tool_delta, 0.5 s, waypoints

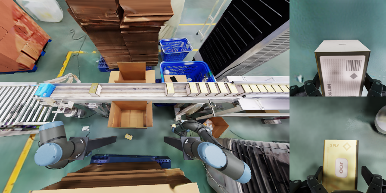R 536 1608 67, -31 94 11, 90 25 34, 88. L -875 1593 -181, 20 98 4, -19 -1 98, 87. Camera 779, -1 92 40, 100 1 0

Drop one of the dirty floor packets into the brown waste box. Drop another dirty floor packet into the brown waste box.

R498497502500500500499 L500500502500500500501
